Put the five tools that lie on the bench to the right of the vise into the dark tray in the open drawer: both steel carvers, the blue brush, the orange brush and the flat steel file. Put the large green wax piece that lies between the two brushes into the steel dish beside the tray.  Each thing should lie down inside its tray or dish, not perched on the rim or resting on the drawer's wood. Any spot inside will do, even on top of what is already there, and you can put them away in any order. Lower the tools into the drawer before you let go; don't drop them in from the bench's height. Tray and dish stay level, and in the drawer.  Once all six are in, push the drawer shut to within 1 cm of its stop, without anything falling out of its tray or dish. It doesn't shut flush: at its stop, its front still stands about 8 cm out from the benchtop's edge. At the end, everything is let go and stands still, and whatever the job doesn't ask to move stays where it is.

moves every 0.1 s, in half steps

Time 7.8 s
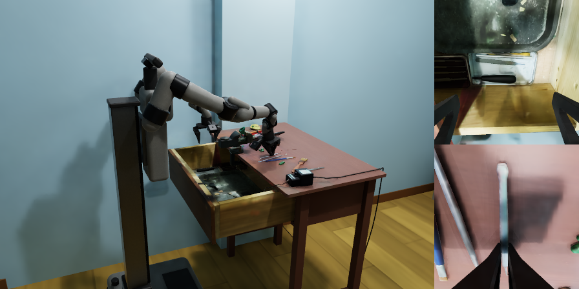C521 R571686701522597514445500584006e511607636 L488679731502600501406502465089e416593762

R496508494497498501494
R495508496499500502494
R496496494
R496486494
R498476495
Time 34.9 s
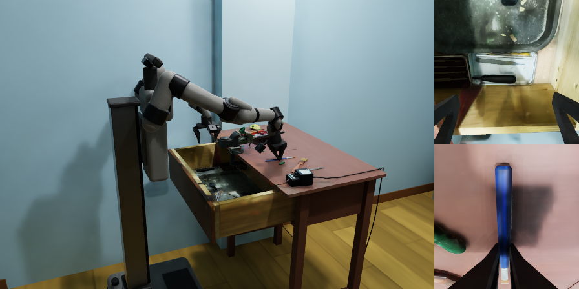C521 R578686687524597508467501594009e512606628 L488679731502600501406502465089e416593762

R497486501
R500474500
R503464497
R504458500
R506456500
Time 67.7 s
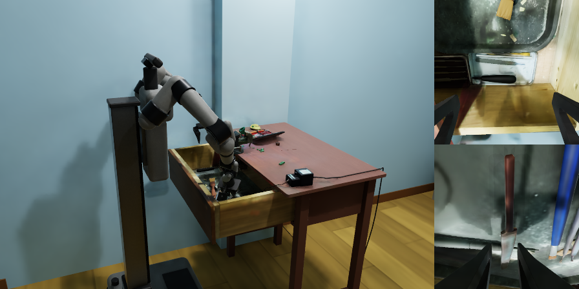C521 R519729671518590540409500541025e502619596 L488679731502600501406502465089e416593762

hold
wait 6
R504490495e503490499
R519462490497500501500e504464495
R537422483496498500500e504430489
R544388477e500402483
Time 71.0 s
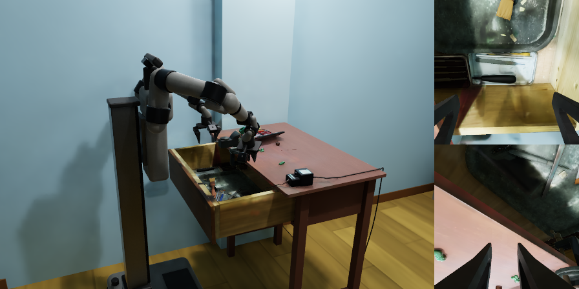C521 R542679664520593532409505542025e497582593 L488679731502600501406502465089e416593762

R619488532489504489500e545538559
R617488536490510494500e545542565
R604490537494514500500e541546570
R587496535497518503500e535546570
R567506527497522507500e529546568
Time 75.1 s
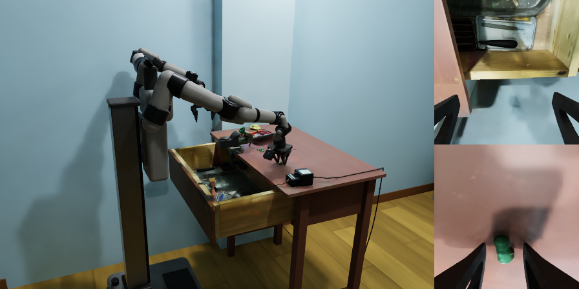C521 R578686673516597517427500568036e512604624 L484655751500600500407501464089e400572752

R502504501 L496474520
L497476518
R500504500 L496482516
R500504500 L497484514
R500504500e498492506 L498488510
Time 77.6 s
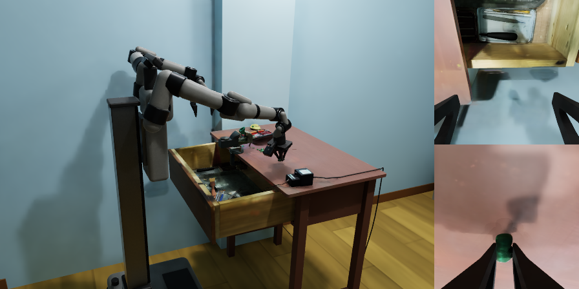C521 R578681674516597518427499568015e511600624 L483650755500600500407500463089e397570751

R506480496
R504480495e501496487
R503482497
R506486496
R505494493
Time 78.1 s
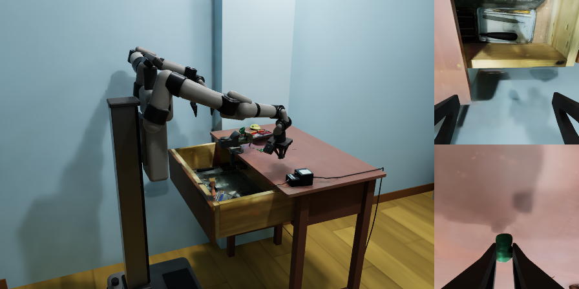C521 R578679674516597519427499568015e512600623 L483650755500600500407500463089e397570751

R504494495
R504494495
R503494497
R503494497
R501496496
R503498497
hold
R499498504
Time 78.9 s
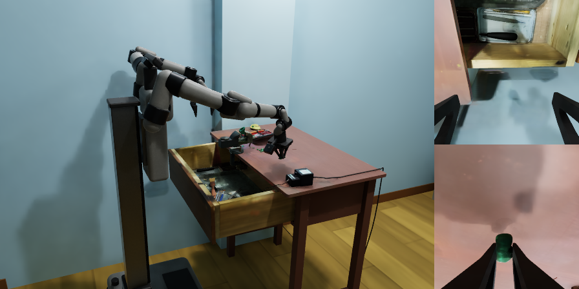C521 R579679673517597518427500568015e511600623 L483650755500600500407500463089e397570751

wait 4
R499496504499498497490e499498497
R490488513500492496490e499492493
R481476525500484496490e497482490
R471464534500478494490e494476487
R456458541501474492490e493468480
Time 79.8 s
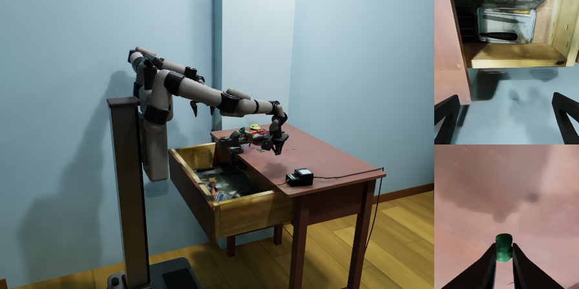C521 R572674679518597518419504558015e511596621 L483650755500600500407500463089e397570751

R438458542499468493490e490462477
R426462535499466493490e488460476
R405468529497464497490e485456473
R390478516496464500490e481454471
R379484506495466502490e480456470
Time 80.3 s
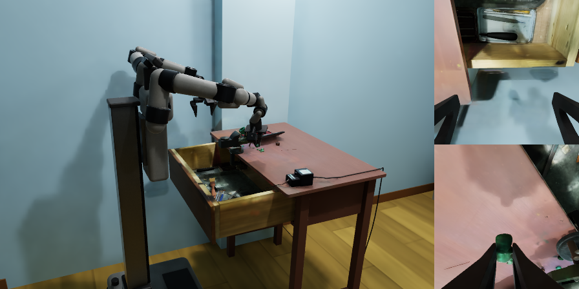C521 R547668686512597519404507528015e507586614 L483650755500600500407500463089e397570751

R372490492494468504490e477456467
R367494482494468509490e476458469
R369496472494472510490e475462471
R376494470496478511490e475466471
R390496469496482509490e475470475
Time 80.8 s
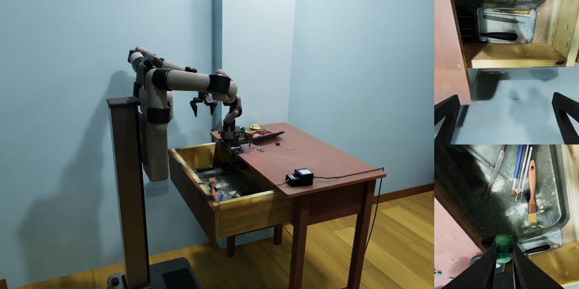C521 R512668679499599513400499502015e501577607 L483650755500600500407500463089e397570751

R410496471498486510490e480476479
R433494478499490508490e485482483
R461494489500494504490e491490490
R484496498e495496496
hold
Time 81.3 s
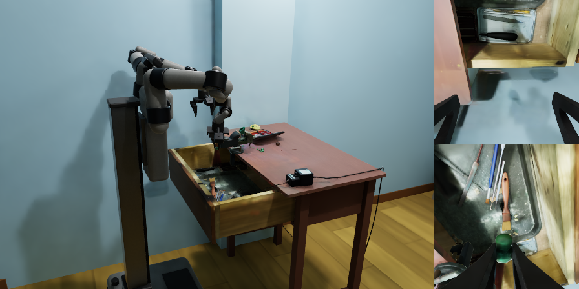C521 R500667675494599511400494495015e499573605 L483650755500600500407500463089e397570751

hold
R499500504
hold
R496506509e504504506
R487518532503496497490e514512525
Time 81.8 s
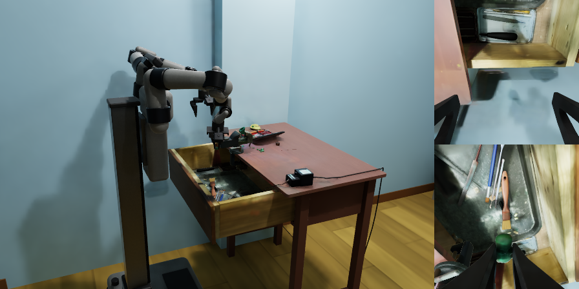C521 R499668676495599512400495495015e499574606 L483650755500600500407500463089e397570751

R474536561507492494490e525522551
R453552587510488496490e532536575
R433560603510486496490e534546593
R416558613513486494490e527552605
R401554618516486493490e518556611
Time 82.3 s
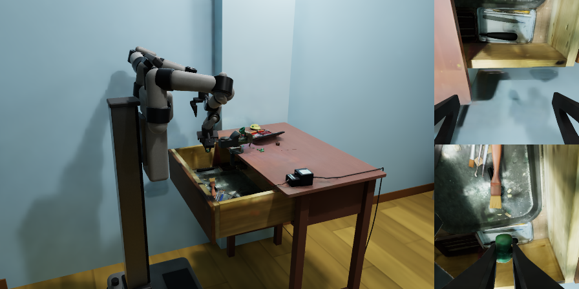C521 R486680699500598522401503487015e505583625 L483650755500600500407500463089e397570751

R394546609514488493490e506554610
R394536598513492494490e496550602
R402524584512494496490e489542586
R422514561510496497490e487532566
R449508536505498498490e490520541
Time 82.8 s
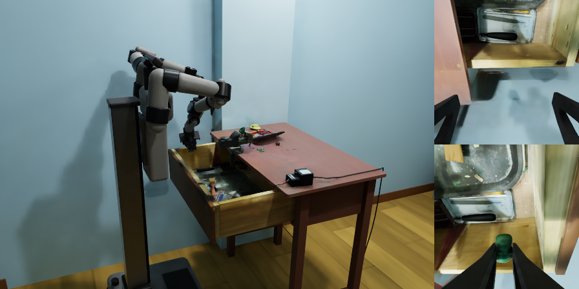C521 R464687720503595531402509482015e504592646 L483650755500600500407500463089e397570751

R477504515e495510517
R496502505
R503502503
hold
hold
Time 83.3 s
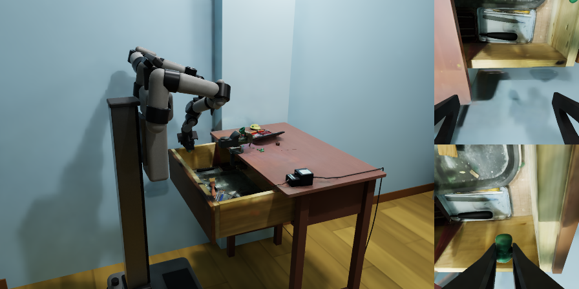C521 R463687721504595532402510482015e504594648 L483650755500600500407500463089e397570751

hold
R501504507e500506500
R509514521504500501490e501520507
R514530540507500503490e499538513
R517546554509502506490e499558519
R515558564510502508490e492574525
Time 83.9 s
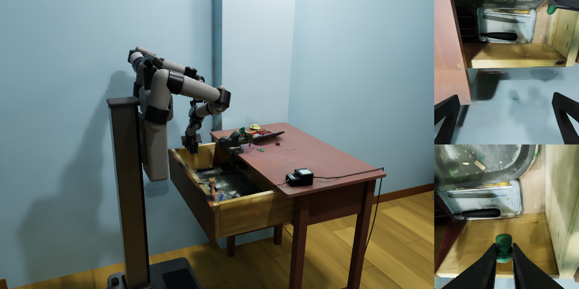C521 R469695729504593536402510485015e503603650 L483650755500600500407500463089e397570751

R512568567509502510490e486584529
R510576566507502509490e479588530
R504582560505502509490e470588531
R497582551503502510490e464584531
R491580539501502509490e458576529
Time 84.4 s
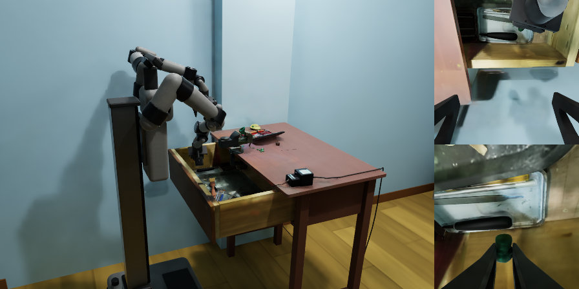C521 R474716743501592540401506489015e497623657 L483650755500600500407500463089e397570751

R484576528499500508490e457568526
R478568517497500507490e458556524
R477556510497500507490e462542519
R479540504497498507490e471530514
R484522502e481518510
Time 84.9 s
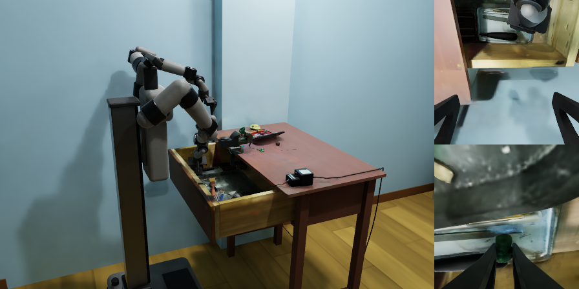C521 R472732745497593537401501490015e489635662 L483650755500600500407500463089e397570751

R488506504e491506505
R493498506
R495496507
R497498503
R497496503
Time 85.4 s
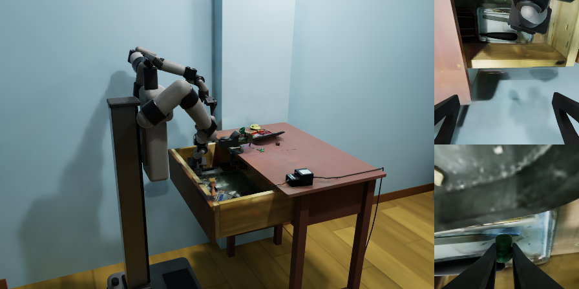C521 R472732746497593537401501490015e488636662 L483650755500600500407500463089e397570751

R497496503
hold
hold
hold
R499500502500500500514
R500500500500500500512
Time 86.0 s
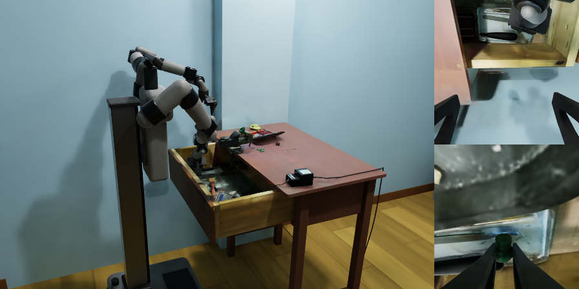C521 R471732746496593538401501489020e488636662 L483650755500600500407500463089e397570751

R497498501500500500510
hold
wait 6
R503498499e503498499
R505490498e509492495
R504480495503498499500e517486490
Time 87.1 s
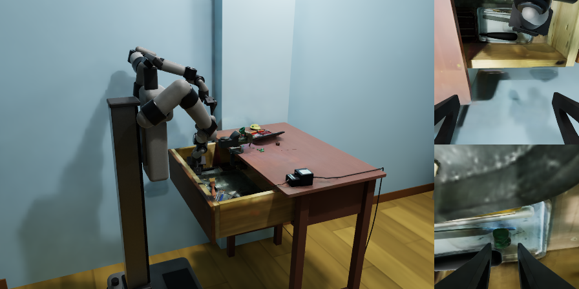C521 R471730747496592538401500489025e489634662 L483650755500600500407500463089e397570751

R511470487e526476483
R518462477e535468477
R518454471501498496500e539458472
R517448462e543448468
R515440452497498497500e542438465
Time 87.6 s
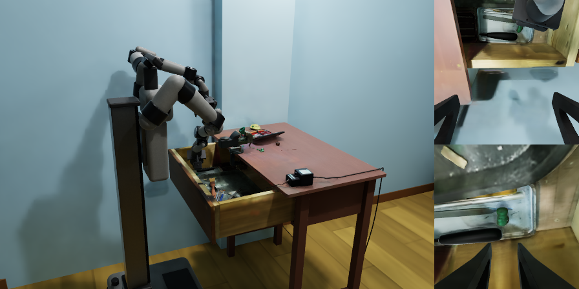C521 R471720742495592540401501487025e497627657 L483650755500600500407500463089e397570751

R513434445e541428462
R507428438495498496500e537420461
R501428427493498495500e530414456
R497424421491498496500e524410456
R492424417491500496500e516406455
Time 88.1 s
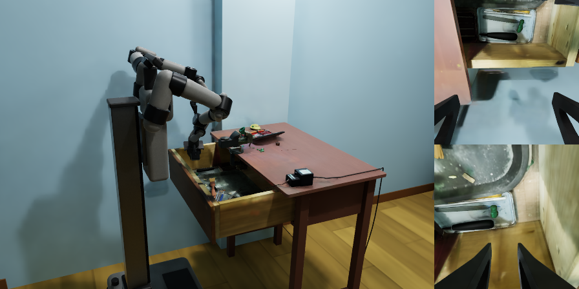C521 R468699724495594534401500484025e505605646 L483650755500600500407500463089e397570751

R490426416490502494500e508406454
R482430415489502496500e500410457
R481436419491500496500e493416458
R480444425491500496500e490424461
R482452432491502494500e485436466
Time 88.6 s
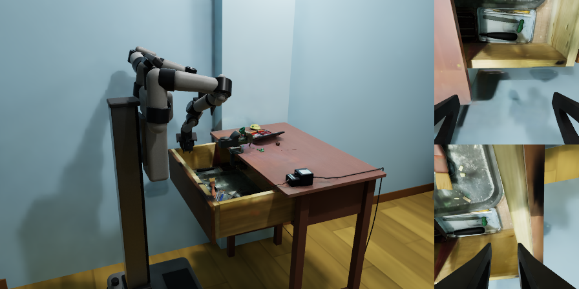C521 R461683703497597526401501483025e505585636 L483650755500600500407500463089e397570751

R483460446493502495500e485448473
R488472459494502498500e489462478
R496482479e493476486
R501492492e496490494
hold
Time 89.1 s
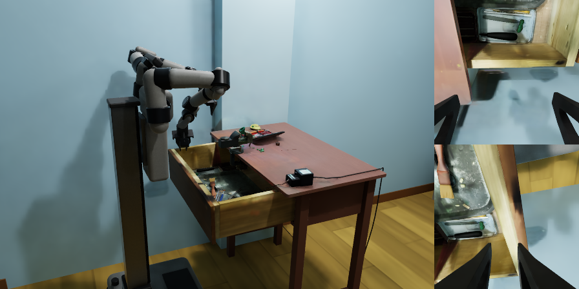C521 R458677696498597523401502484025e503578632 L483650755500600500407500463089e397570751

hold
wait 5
R507506488499500497500e500500494
R525522454495502496500e502500468
R542538411493502495500e500500435
R544544380493504497500e497500406
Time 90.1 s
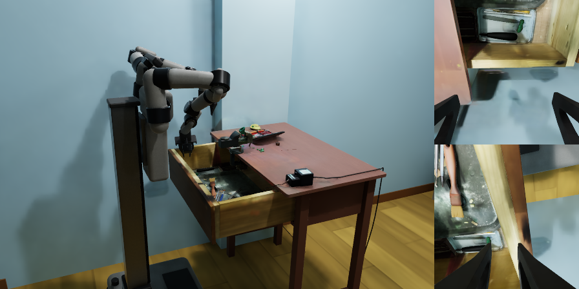C521 R463682686502598520401505484025e503577626 L483650755500600500407500463089e397570751

R524540365493506501500e487500393
R502532370494506504500e478500392
R481522385497506507500e472500403
R473510416499506508500e471500422
R477502454500504506500e481500451
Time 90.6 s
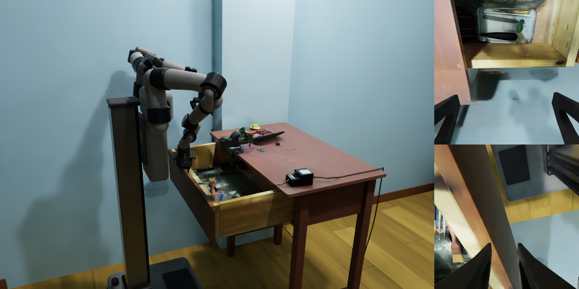C521 R463690654500599514401502489025e497577601 L483650755500600500407500463089e397570751

R492500488e492502482
R495500496
R496500499
R496502499
R496502499
R496502499
hold
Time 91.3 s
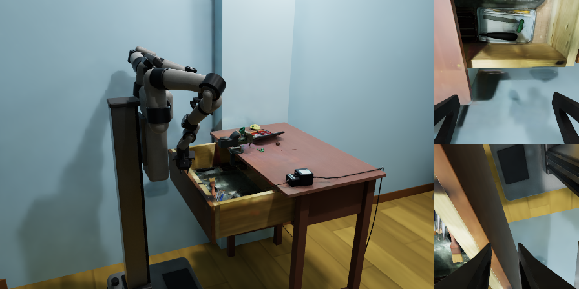C521 R462690653499599515401501489025e496577599 L483650755500600500407500463089e397570751

hold
R500512500500500500474
R500524500500500500474
R500530500500500500488
R501530503e516544493
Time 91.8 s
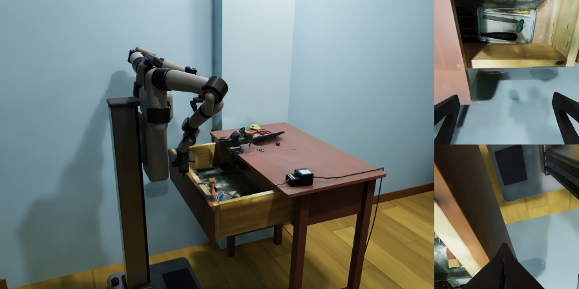C521 R461694653498599514401499489000e499581600 L483650755500600500407500463089e397570751

R502528501e513548488
R504530500
R510530497
R514530503
R510524506e507536492
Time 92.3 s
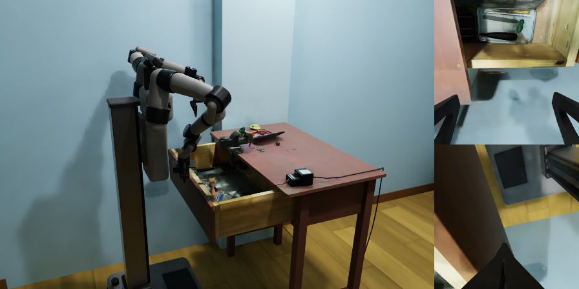C521 R462701653498599514401499489000e501589600 L483650755500600500407500463089e397570751

R516516513e503530486
R524510505
R519506501
R520502504
R526500506
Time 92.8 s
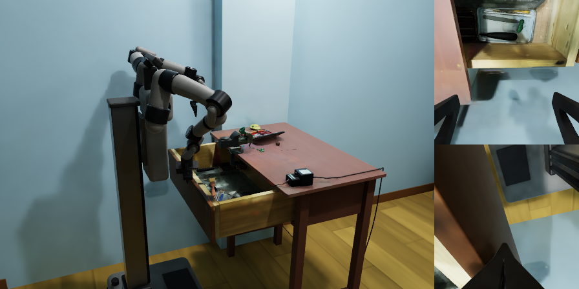C521 R465703655496599515401498489000e502593599 L483650755500600500407500463089e397570751

R533500509e499504491
R543500511e499504491
R552500516504502491500
R562500518503502488500
R569500521503502486500
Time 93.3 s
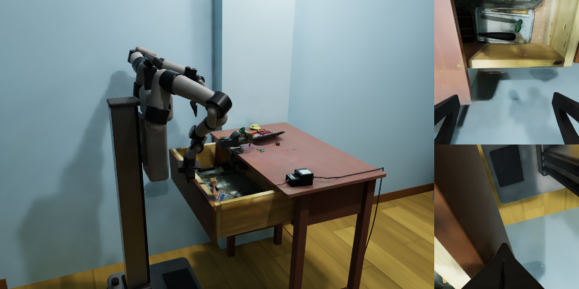C521 R467702656491599513401493488000e502594598 L483650755500600500407500463089e397570751

R575500523503502486500
R575500523503502486500
R564502517501500486500
R561502516501500486500
R558500517503500488500
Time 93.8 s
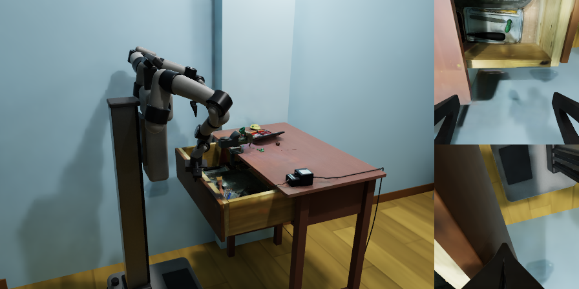C521 R474702658493599514401495489000e502593599 L483650755500600500407500463089e397570751

R559500515502500490500
R564500517503500488500
R562500516501502486500
R564500517501502486500
R564500517503502488500
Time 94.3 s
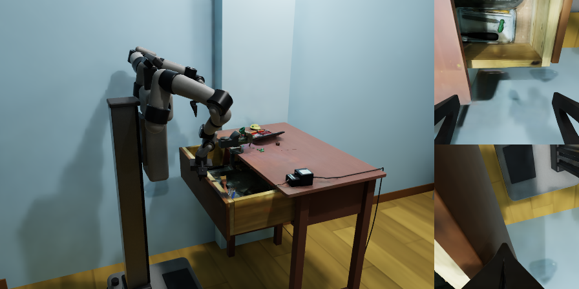C521 R481702661493599514401494489000e503592601 L483650755500600500407500463089e397570751

R564500517502500490500
R564500517501500487500
R559500515501502487500e502486518
R557500514501502487500e502484518
R557500514502502490500
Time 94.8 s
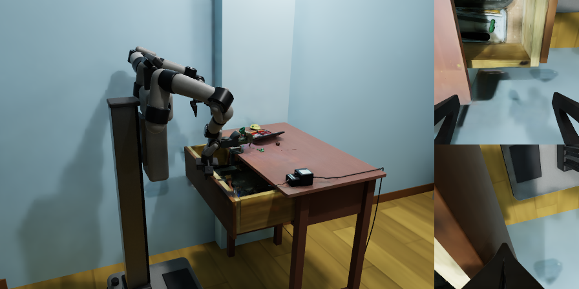C521 R487702663494599513401495488000e504591603 L483650755500600500407500463089e397570751

R557500514502502490500
R561500516502502490500
R557500514503502488500
R559500515503500488500
R559500515502500490500
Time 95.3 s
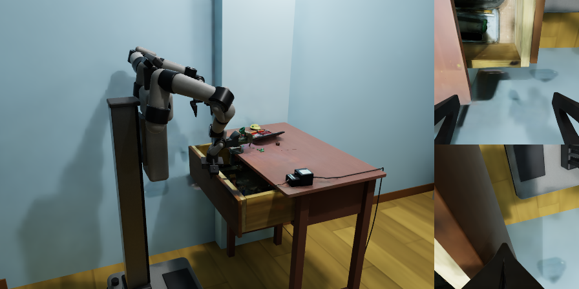C521 R493702666493599513401494488000e504590605 L483650755500600500407500463089e397570751

R561500516502502490500e503488520
R562500516503502488500e502486522
R555500513501502487500
R551498512500502489500
R549498511501502492500
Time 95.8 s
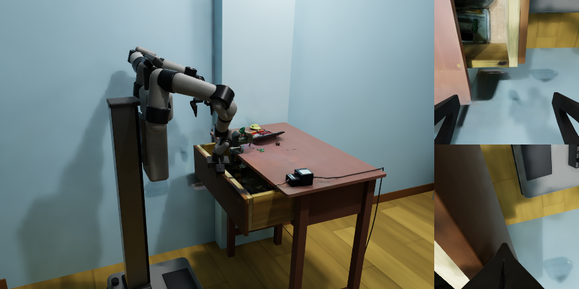C521 R500702668494599514401496489000e505589609 L483650755500600500407500463089e397570751

R553498513501502492500
R557498514502500490500
R555498513503500488500
R555498513502502490500e501488520
R552498514501502492500e501488524
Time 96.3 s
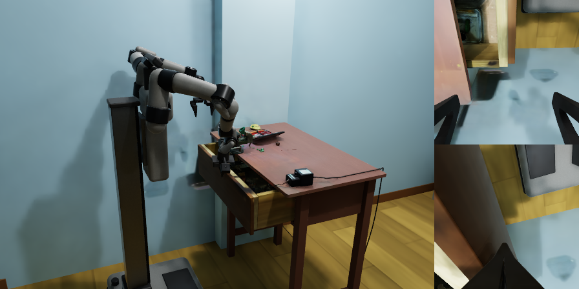C521 R506702670494599514401495488000e506589612 L483650755500600500407500463089e397570751

R556496516502502490500
R554498515502502490500
R547498512501502492500
R545498511501500492500
R545496511501500492500
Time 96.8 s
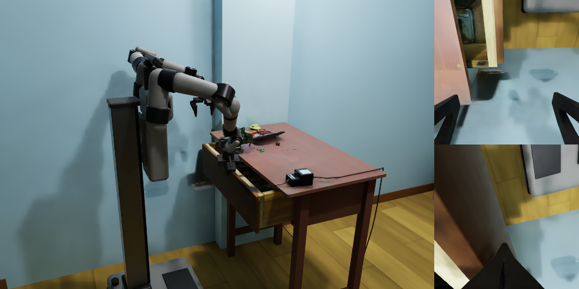C521 R513702673494599513401496488000e506589616 L483650755500600500407500463089e397570751

R541496510501502492500e499490519
R541498510504502491500e498488521
R536496508502502490500
R535496505502502490500
R523492501503502488500
